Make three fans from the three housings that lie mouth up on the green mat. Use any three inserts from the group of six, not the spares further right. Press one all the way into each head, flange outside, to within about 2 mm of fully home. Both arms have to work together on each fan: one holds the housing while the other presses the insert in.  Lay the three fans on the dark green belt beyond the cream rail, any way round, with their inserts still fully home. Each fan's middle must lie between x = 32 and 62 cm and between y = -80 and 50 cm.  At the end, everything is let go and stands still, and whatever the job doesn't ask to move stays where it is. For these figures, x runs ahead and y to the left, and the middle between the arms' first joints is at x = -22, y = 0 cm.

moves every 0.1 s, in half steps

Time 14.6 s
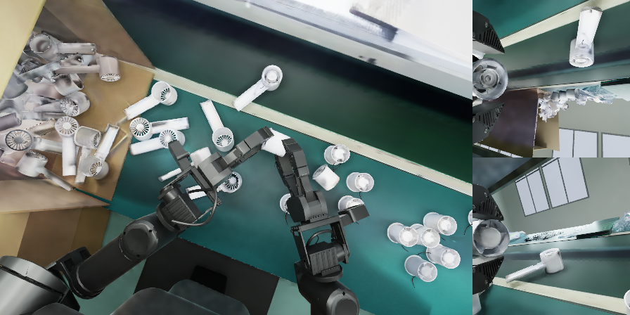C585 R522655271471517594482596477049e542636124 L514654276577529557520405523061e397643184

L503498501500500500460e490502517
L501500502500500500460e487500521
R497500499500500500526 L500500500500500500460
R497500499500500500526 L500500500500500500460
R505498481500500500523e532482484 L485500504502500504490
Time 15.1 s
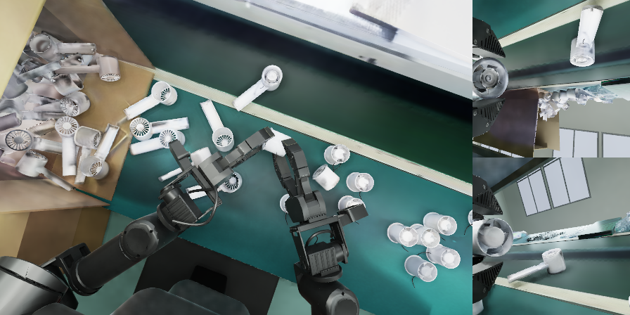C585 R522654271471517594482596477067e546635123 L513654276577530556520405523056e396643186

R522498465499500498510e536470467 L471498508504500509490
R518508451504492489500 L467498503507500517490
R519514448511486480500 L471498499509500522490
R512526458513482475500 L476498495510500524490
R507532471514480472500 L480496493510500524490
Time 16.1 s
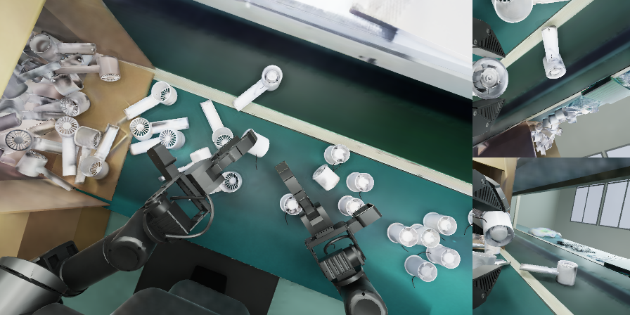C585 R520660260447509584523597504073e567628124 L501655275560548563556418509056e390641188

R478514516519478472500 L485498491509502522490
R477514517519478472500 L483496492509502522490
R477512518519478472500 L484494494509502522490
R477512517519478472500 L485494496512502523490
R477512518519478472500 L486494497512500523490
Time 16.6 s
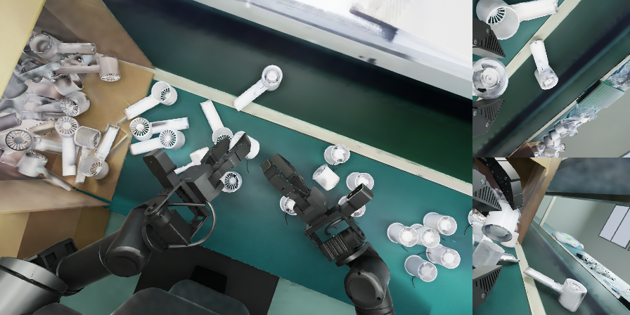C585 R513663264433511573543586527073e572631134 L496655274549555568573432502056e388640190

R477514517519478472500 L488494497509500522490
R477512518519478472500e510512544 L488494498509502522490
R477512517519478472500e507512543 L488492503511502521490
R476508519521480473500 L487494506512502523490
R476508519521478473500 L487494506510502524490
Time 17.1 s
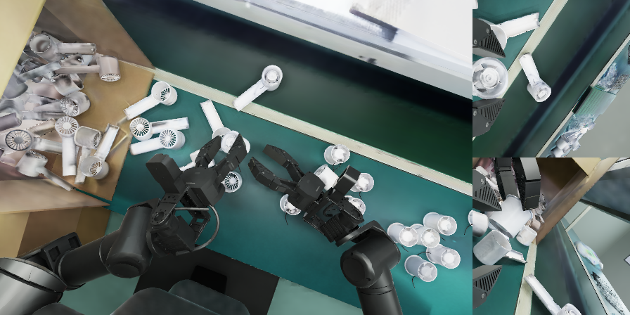C585 R506666267423518561555567550073e575633145 L491656275536559573587450497056e389642193

R475508517519478474500 L488494507512502523490
R477510518519478472500 L489492511511502521490
R475512517519478472500 L489496511509502522490
R477510517520478472500 L488494514512500523490
R474510515519478472500 L488494514512502523490e518510506
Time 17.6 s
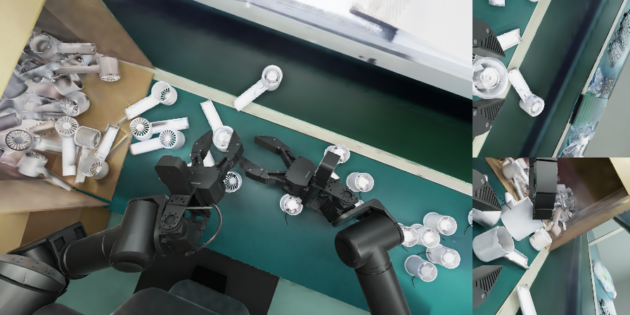C585 R500669271417528549556543570073e578634156 L487655278523558578596471493056e392644198

R475510517519476472500 L490496513510502524490e521510498
R477510517519478474500 L487494514509500520490
R486504513513486486500 L495494509507500510490
R486502508511488489500 L495494509507500510490e514506487
R487506510511488485500 L496498506506500513490e520506481
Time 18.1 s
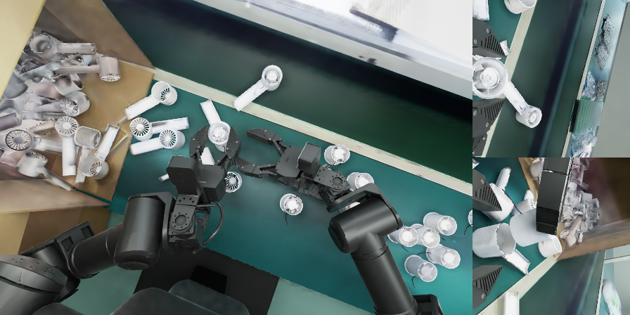C585 R495672273417538540551524583073e580634166 L484655280514556582599487492056e396646197

R485502511510488487500 L493498505505500511490
R488502507509490490500 L495498504506500508490
R490504507509492490500 L496496506506502508490e512502486
R490504507509492490500 L498498505505502511490e516504482
R488502507509490490500 L493498505505500511490
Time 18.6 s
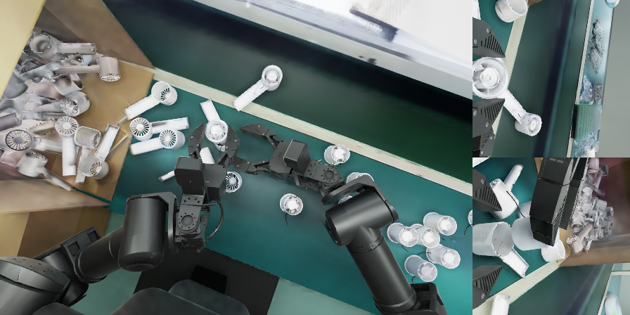C585 R492673275418544536545513588073e580633171 L482655282508554584600498492056e400647194

R492502506506492493500 L495496504503500507490
R495498504 L501496502e506500493
L504496500e505500491
L502496499
L502496499
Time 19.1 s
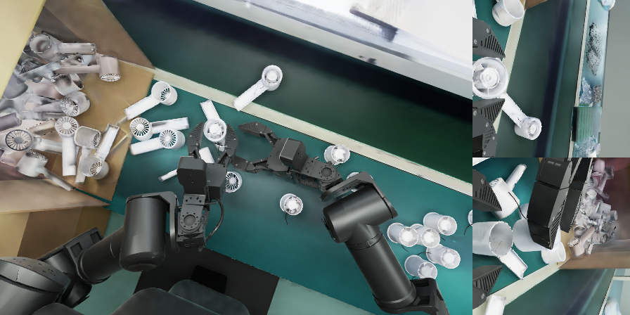C585 R491673275418545535543511589073e580633173 L482655282506553584600501492056e401647194

L504498498
hold
hold
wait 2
R492512501
R485524504
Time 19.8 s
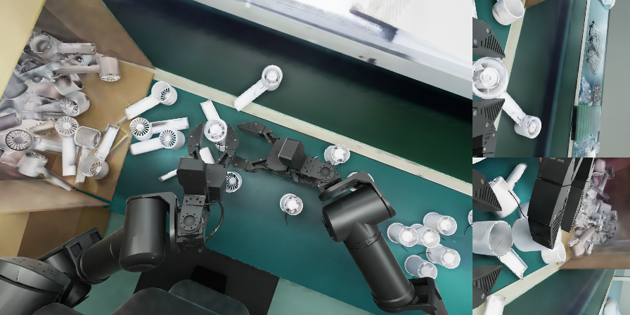C585 R491674276418545535543510590073e579634173 L482655282507553584600500492056e401647193

R478530505
R479530507499502498500
R479530507 Le506500484
R477530508 Le507498482
R479526507
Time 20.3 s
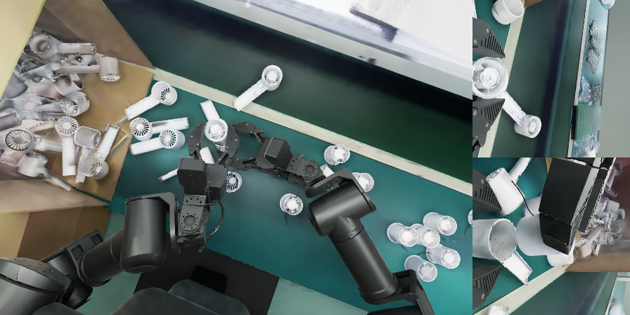C585 R485682277418546535544510589073e574636175 L483655282507553585600500491056e402647192

R482522508
R491512504500500500460
R498504501500500500460
R501500502502500499460 L506508493
R503502501500500500460 L512516486
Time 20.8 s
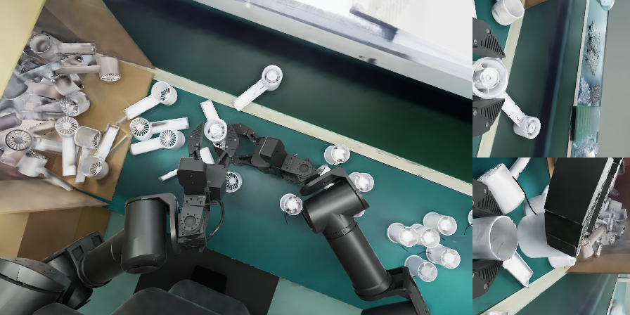C585 R483684278418546535543510590056e572637176 L483656282507552585600500492056e402647191

R503500501500500500460 L513516486
R502502499506500504460 L511516489499502503490e506498484
R504502498511500506490 L509516492e506498484
R503510492511500506490 L510520487
R504510494506500504490 L507512491
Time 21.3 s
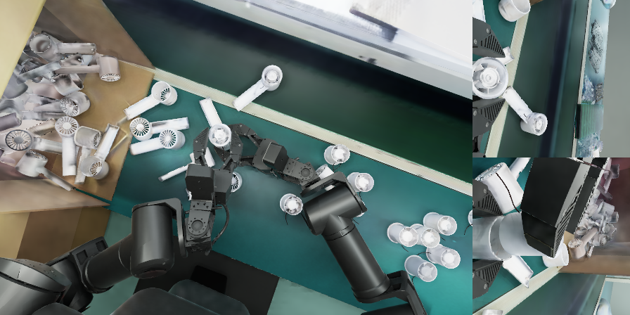C585 R483684278416540538543505590056e572638174 L485659279506553585600501492056e403647189

R504508494505502502490 L504512494
R503504497508502503490 L503514497
R502506495506500504490 L503516497
R503508497506500504490 L501516497
R501504497506500504490 L501514497
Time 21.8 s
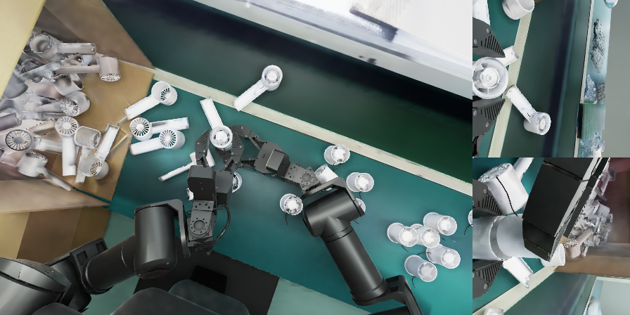C585 R484684278415535540543500590056e571639172 L485662279507553585600501492056e402646189

R500504496 L501508497
R501502497 L501504497
hold
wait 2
L503504501
L504506505
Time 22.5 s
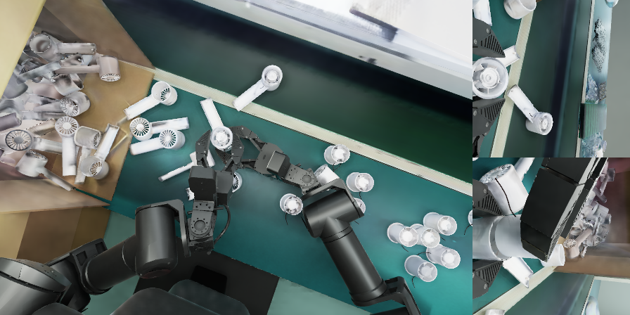C585 R484684278415534541543500590056e571639172 L485663279507553584600501491056e402646189

L502510506
L502512504
L499514503
L498516501
L500516500
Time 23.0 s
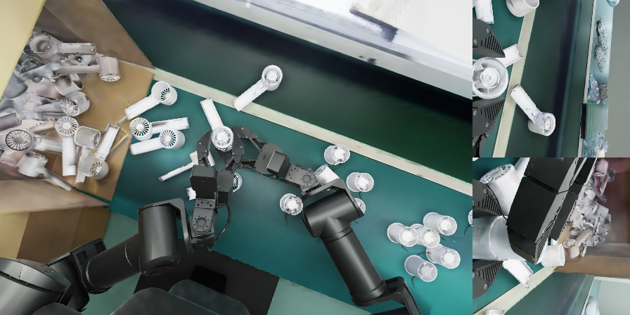C585 R484684277415534541543500590056e571639172 L486666279507553585600501491056e401646189

L500516500
L502516499
L499516498
L499516498
L499516498
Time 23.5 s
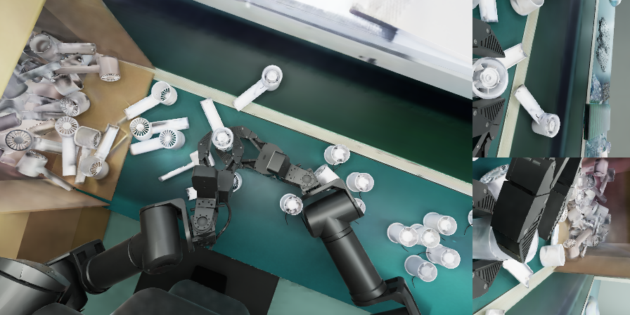C585 R484684278415534541543500590056e571639172 L486670279507553585600501492056e401646189

L502518499
L502518499
L500510500
L499506498500500500514e494500511
L500504500500500500508e494500511
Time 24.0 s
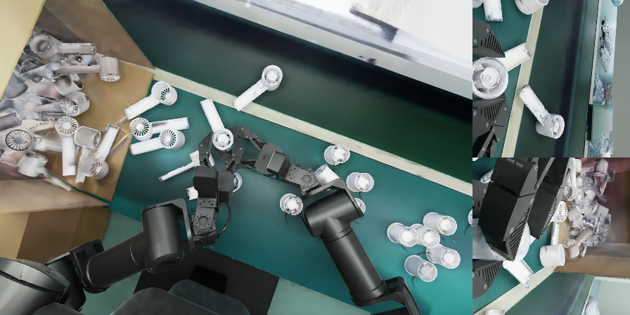C585 R484684277415534541543500590056e571639172 L486673279507553585600501492059e400646189

L501502502501500502507
L503498501
L501494497
L501488497
L502484495
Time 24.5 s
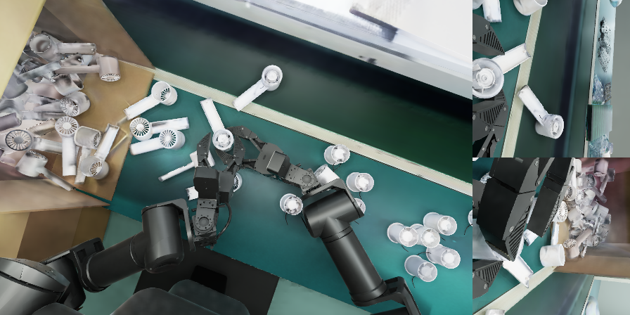C585 R484684277415534541543500590056e571639172 L485672279506553585600502492063e400646190

L501484493
L501484493
L501490493
L502494495499500498460
L501494497499500498460
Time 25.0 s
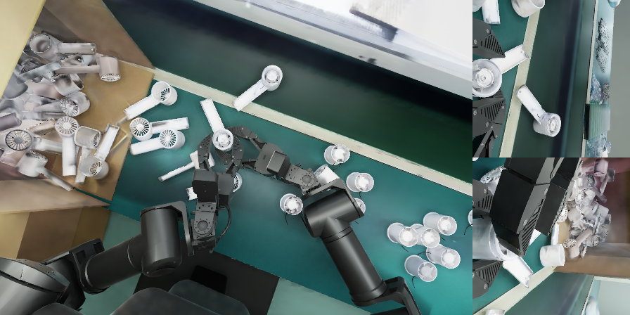C585 R484684277415534541543500590056e571639172 L485669278506553585600502492046e400646189

L502498499500500500460
L502504499500500500476
L500512500498500501487
L500514500500500500494
L500516500
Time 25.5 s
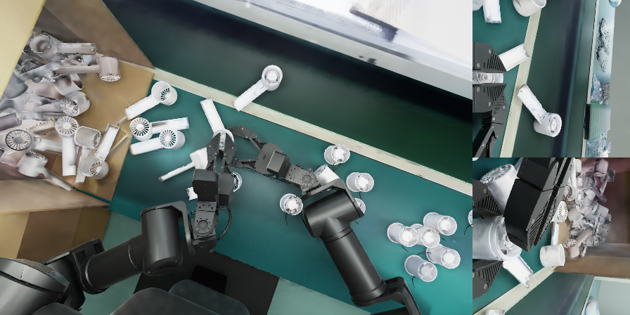C585 R484684277415534541543500590056e571639172 L486670278506553585600501492014e400645189

L500518500
L502518499
L499512498
L498516496
L498520496
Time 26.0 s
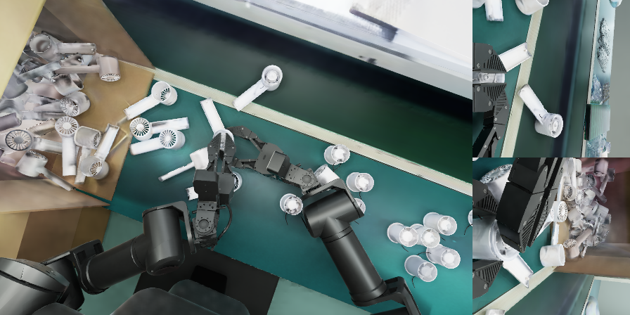C585 R484684277415534541543500590056e571639172 L486673278506552585600501492013e399645189

L498526496
L500520496
L500500500500500500500
hold
hold
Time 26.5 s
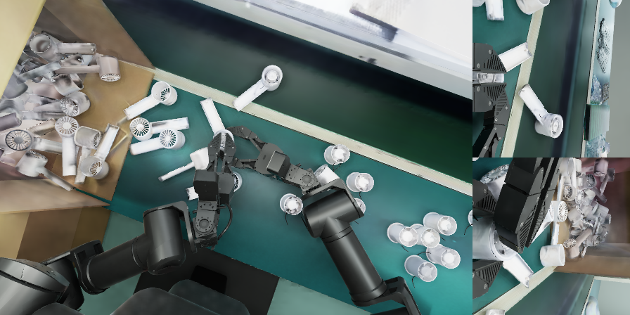C585 R484684277415534541543500590056e571639172 L486673278507551586600500492013e399645189

hold
L500484500
L500466500
L500442504
L500432504
L502452506
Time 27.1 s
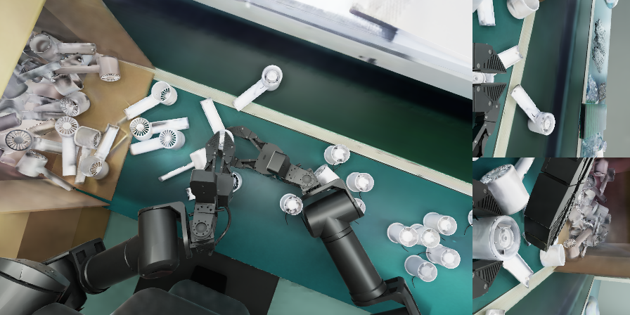C585 R484684277415534541543500590056e571639172 L486664278506552585600501492013e400646189

L502480506
L502496504
L501496502
L501496502
L501496502
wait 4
R500482500 L493488505502494499540
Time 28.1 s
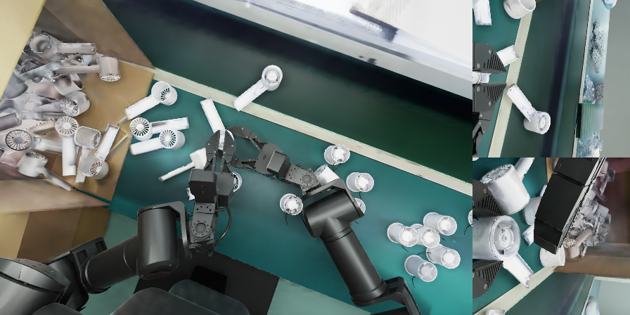C585 R484684277415534540543500590056e571639171 L485662278506551586600500493017e402646189

R501462502500502500490 L487478510504488498540
R512444512503510501490 L483472512504486498540
R521438519503516501490 L483474512503486497531
R530444520501520502490 L480478515503486497520e524502479
R535446522501520502490 L475482517504484498511e524500479
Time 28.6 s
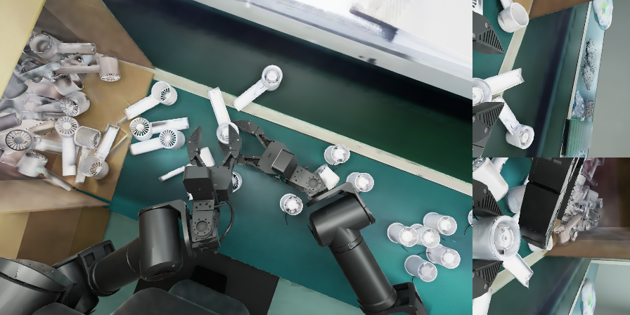C585 R489673281421534550554500584056e575637168 L481656282496549587600498506067e407647187

R544462522501522502490 L471490514504484498505
R552468525503524501490 L470494517504484498500
R557482521501524502490 L468498518502484499500
R559486521501522502490e496502471 L468498518502484499500
R561494520500522500490e493502473 L469498520504486498500
